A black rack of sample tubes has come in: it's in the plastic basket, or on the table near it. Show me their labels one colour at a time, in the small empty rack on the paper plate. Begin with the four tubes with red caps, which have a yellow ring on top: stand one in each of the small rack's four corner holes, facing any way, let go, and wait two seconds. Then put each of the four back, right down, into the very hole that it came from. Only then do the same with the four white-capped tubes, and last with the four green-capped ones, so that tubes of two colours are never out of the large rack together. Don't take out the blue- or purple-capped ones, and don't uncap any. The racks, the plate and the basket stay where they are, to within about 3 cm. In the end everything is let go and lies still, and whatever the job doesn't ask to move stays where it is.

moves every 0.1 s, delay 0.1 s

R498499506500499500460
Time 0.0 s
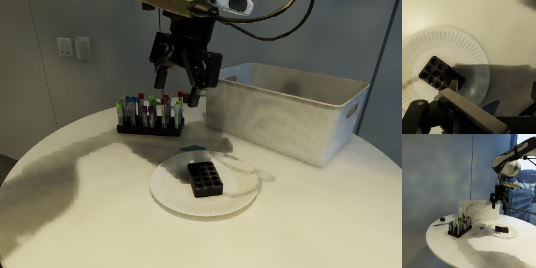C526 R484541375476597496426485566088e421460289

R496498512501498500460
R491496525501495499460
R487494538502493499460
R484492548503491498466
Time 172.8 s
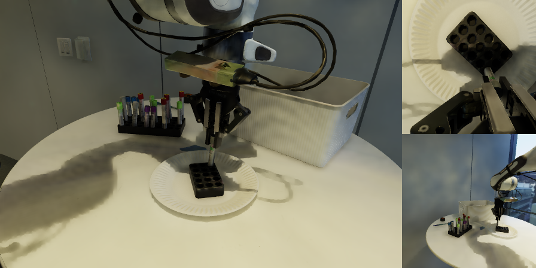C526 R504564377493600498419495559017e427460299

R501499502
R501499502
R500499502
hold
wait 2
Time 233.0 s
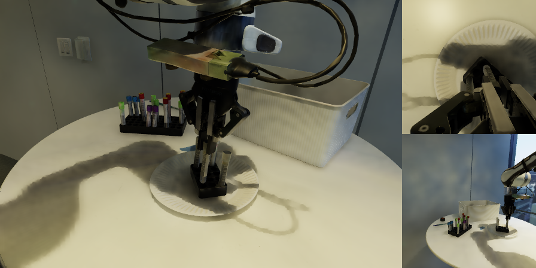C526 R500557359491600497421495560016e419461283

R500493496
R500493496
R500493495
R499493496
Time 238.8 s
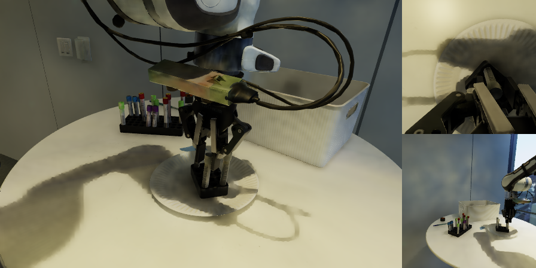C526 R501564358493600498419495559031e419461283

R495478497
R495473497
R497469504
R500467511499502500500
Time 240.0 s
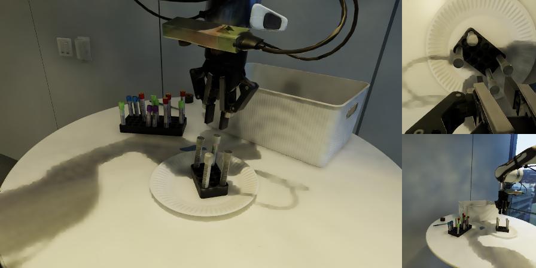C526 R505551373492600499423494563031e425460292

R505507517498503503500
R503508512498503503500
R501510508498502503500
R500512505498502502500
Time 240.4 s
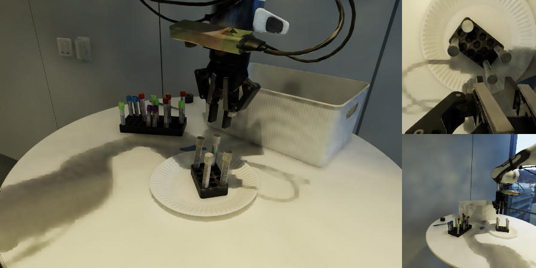C526 R507552377491600499423494564031e427460297

R500513504
R500514504
R500513504
R500511505
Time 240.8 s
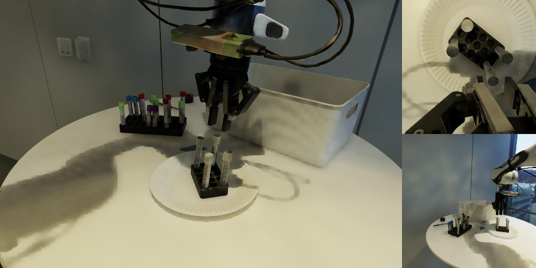C526 R507554377490599497424494564031e428460298

R500509504
R500508504
R499507504
R499507504
R499507503
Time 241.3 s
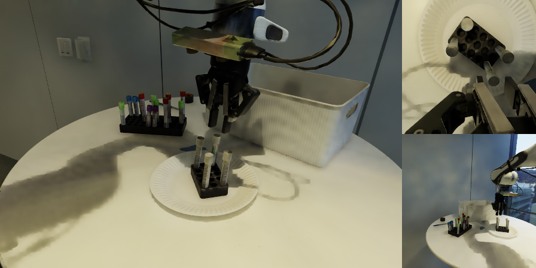C526 R507555377490599497424494565031e428460299

R500505502
R500503501
hold
hold
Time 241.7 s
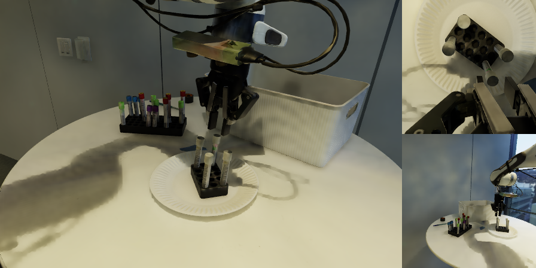C526 R507557378489599497425494565031e429460300

hold
hold
hold
hold
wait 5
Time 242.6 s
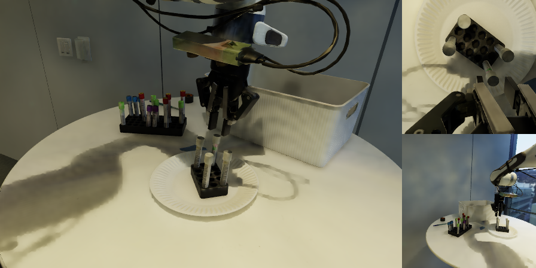C526 R507557378489599497425494566031e429460300

hold
hold
hold
hold
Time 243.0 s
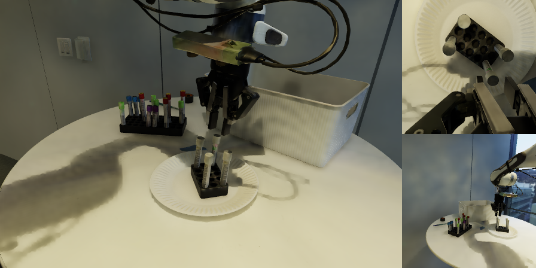C526 R507556378489599497425494565031e429460300

hold
hold
hold
hold
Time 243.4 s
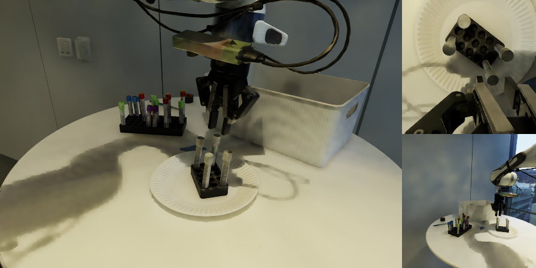C526 R507556378490599497425494565031e429460300

hold
hold
hold
hold
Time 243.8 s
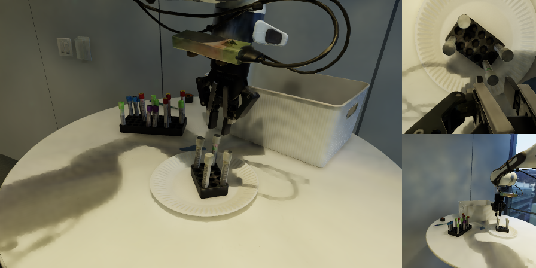C526 R507556378490599497425494565031e429460300

hold
hold
hold
hold
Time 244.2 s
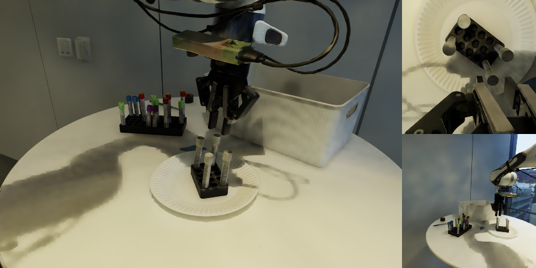C526 R507556378490599497425494565031e429460300

hold
hold
hold
R499504500
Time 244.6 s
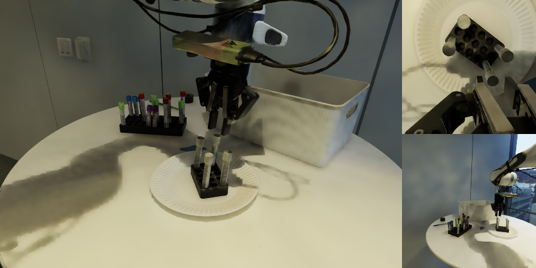C526 R506557378489599497425494565031e429460300

R498509501
R498514501
R499519502
R500520503
R501519503
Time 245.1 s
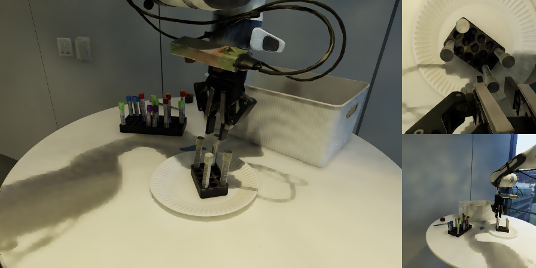C526 R505560377489599497425494565031e429460300

R503514504
R504509505
R505506505
R505504505
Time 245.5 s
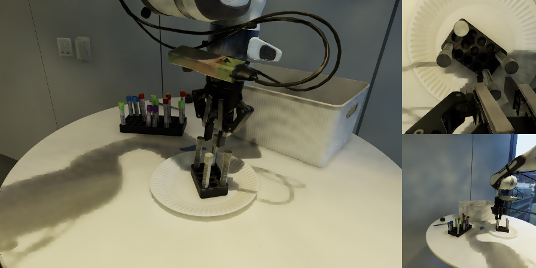C526 R504563377489599497425493565031e429460300

R505504505
R504504504
R503503503500500500470
R502501502500500500470
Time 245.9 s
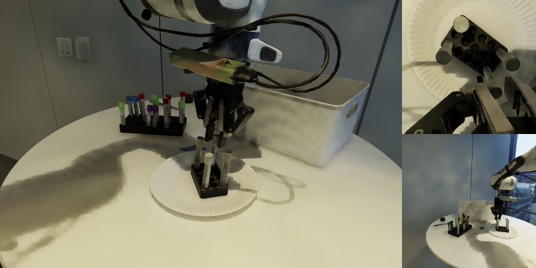C526 R505564378489599497425494566028e429460301

R502500501500499500473
R502498501500499500483
R501498501500499500484
R501498501500500500484
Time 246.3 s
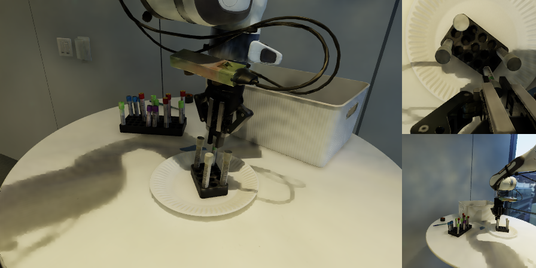C526 R505564378489599497425494565017e430460301

R501498500
hold
hold
hold
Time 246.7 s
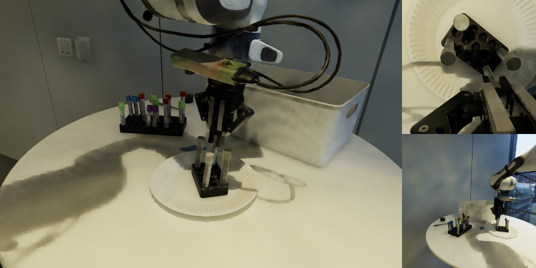C526 R506564378490599498424494565017e430460301

R497495498
R495491498499500502490
R495486498
R496483498
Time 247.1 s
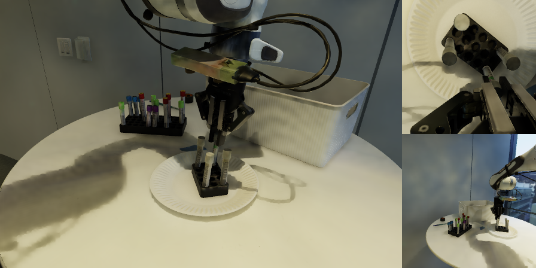C526 R506563379489599498425493565017e430460301

R496479498
R496477498
R492474504
R488472511499501500490
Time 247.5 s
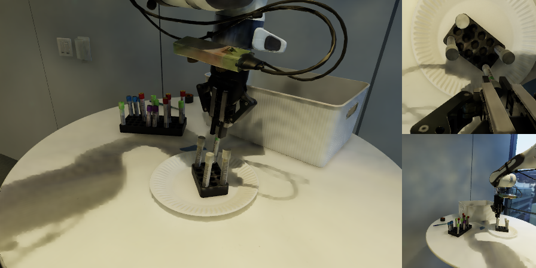C526 R507558379489599497425493565017e430460301

R481475523499503499490
R476480532499505498490
R475485532499506499490
R475491534499506498490
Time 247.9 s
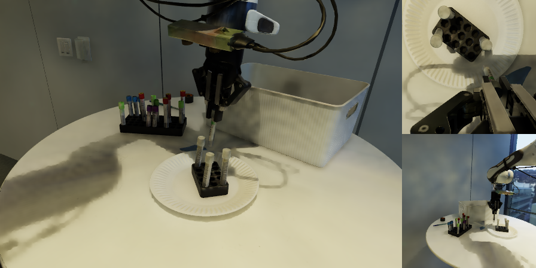C526 R503552386490600498425494566017e429460302

R477495536499507497490
R478498538499508497490
R478500542499509496490
R479501545500509495490
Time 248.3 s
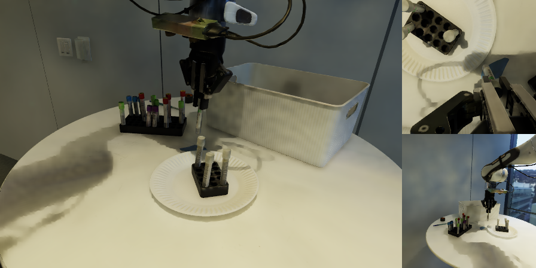C526 R496550397492600499428495569017e429461305

R481502545500509495490
R481503545500509495490
R483503544500509495490
R485503542500508495490
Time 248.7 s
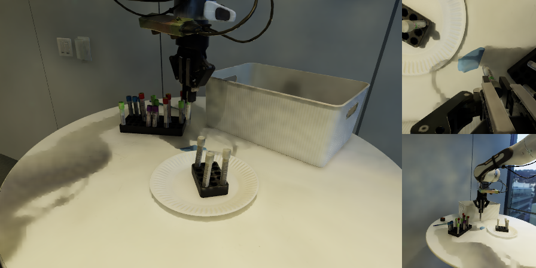C526 R489550410496600500432497574017e429461310

R490503531500506496490
R493504526499505496490
R495504522499505497490
R495504520499505497490
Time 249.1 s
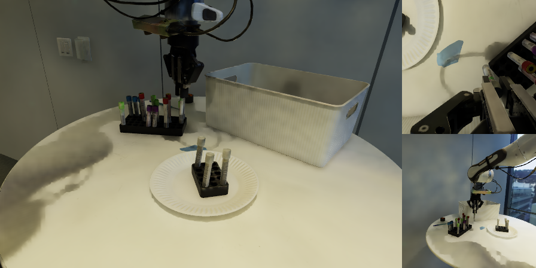C526 R485552421497600500436498577017e430462316

R495504518500504497490
R496503515500504497490
R498505510500503497490
R499506506499503498490
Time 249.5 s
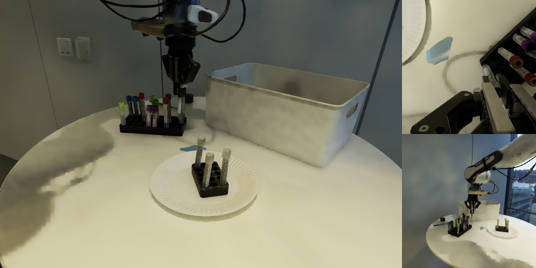C526 R483553425498600500437498578017e431463319

R500508504499503498490
R500509503500503498490
R500510503500503498490
R499507502500502498490
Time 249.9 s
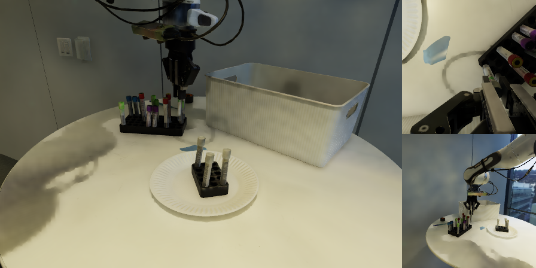C526 R484555426498600500437499578017e431464321

R499505501500502498490
R498503500500502498490
R498501500500502498490
R498501499500502498490
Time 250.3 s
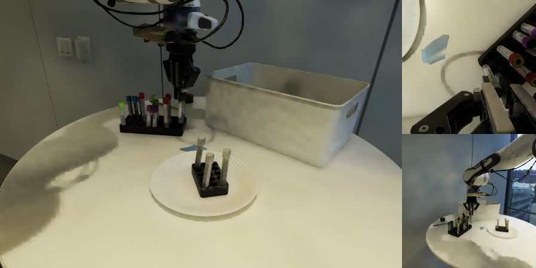C526 R484556426498600500437499578016e432464322

R498501499500502498490
R498501499
R499501498
R500501497
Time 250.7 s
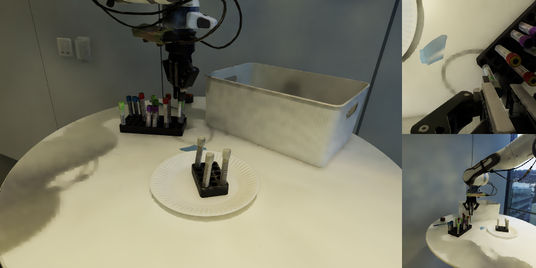C526 R483556427499600500439499579016e432464322

R500500496
R500499497
R500498497
R500498498
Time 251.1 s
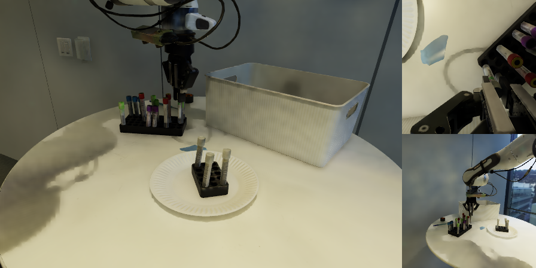C526 R483557427500600500439500579016e431464322

R499498498
R499498498
hold
hold
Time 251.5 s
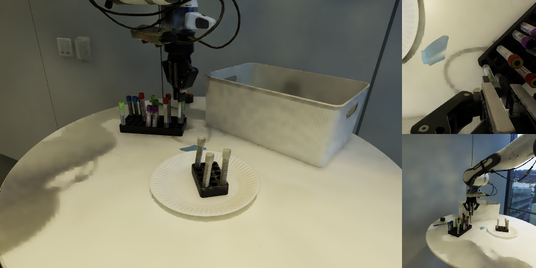C526 R483556426500600500439500579016e431464321

hold
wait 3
R500503501
R499506501
R498508501
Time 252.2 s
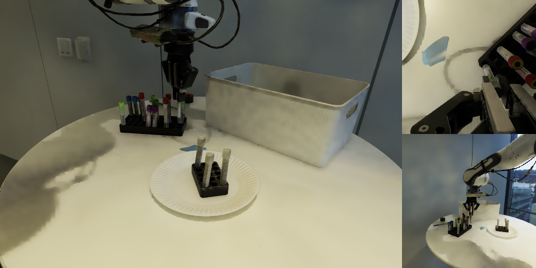C526 R483557426500600500439500579016e431464321

R498510501
R498510501
R499509501
R500507502
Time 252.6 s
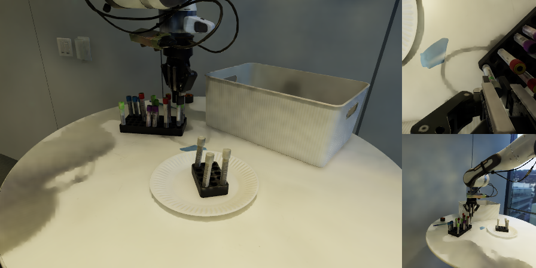C526 R482559426500600500439500579016e431464321

R500504502
R500503503
R500502503
R500502503
R501502503
R501502502
R501502502
R501505502
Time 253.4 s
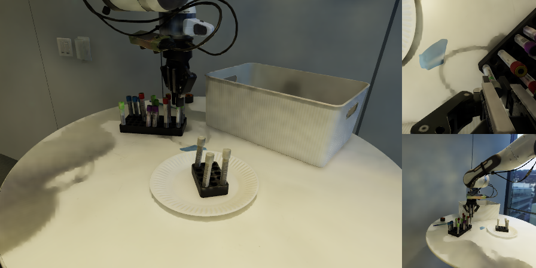C526 R482560426500600500439500579016e431464321

R501507502
R501507502
R500508501
R500508500
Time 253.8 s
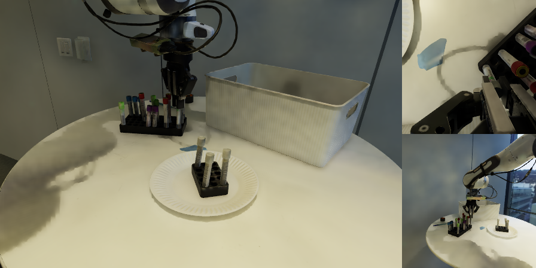C526 R482562426500600500439500579016e431464322

R500507499
R500506499
R500506499
R500504499
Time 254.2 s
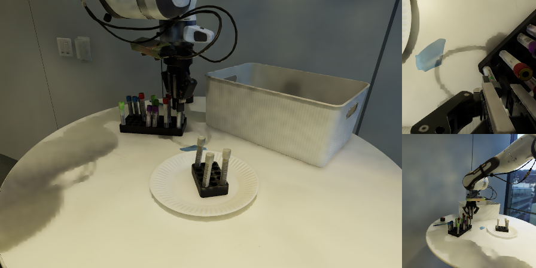C526 R482564426500600500439500579016e432464323

R500502499
hold
hold
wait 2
R500500499500500500515
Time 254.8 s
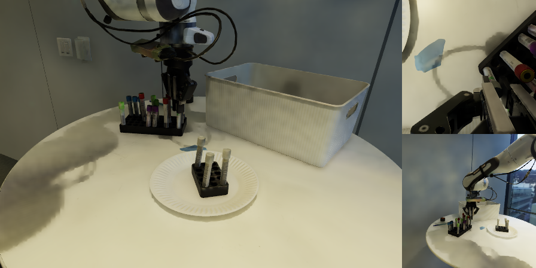C526 R482565426500600500439500579016e432465323

R500500499500500500515
R500500499500500500515
R500499499500500500506
hold
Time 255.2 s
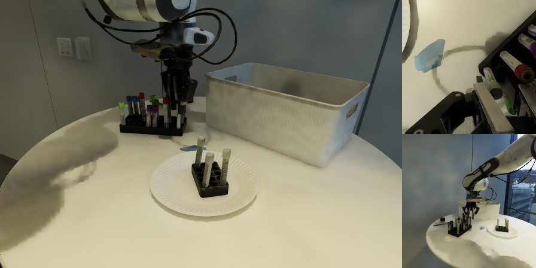C526 R482565426500600500439500579031e432465323

hold
hold
hold
hold
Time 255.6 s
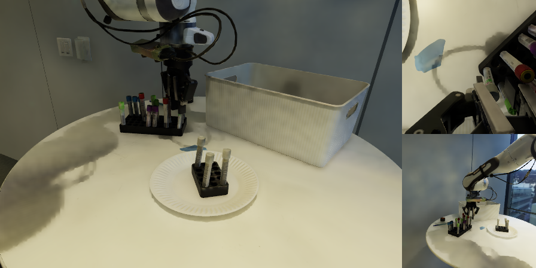C526 R482565426500600500439500579031e432464323

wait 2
R499493498
R498486497498500501500
R498479497
R498473497
R503470489
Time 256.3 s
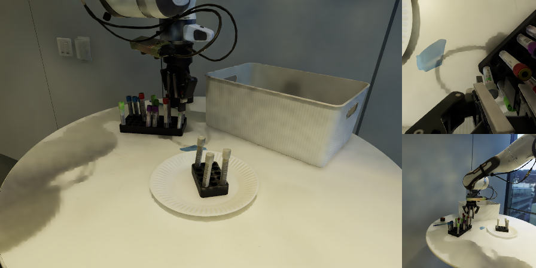C526 R482561426500600500439500579031e431464321

R507469480
R513475468
R518480458
R519486454
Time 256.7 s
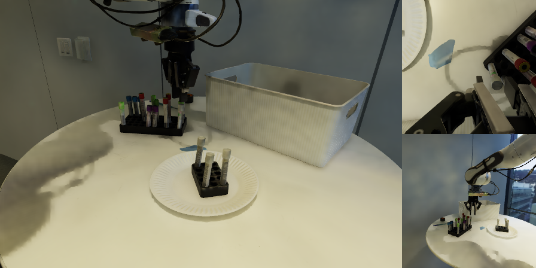C526 R485553421500600500440500580031e430463317

R518491450498498502500
R516494448497498503500
R516495447497498503500
R511497460497497502500
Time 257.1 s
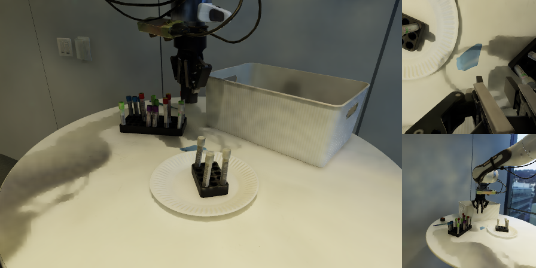C526 R491551409499600499441500581031e429461310

R511498461497497503500
R512499459497497503500
R516500454497497504500
R519500450497497504500
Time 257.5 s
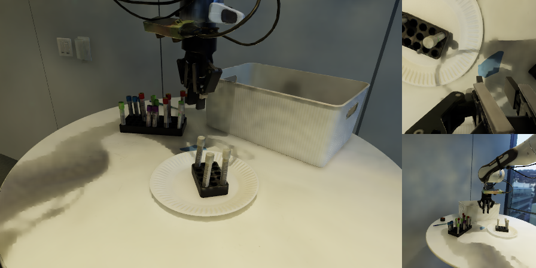C526 R496551397496600497441500581031e428460304

R519499448497497504500
R518498449497497504500
R511497463498497503500
R510497463498497503500
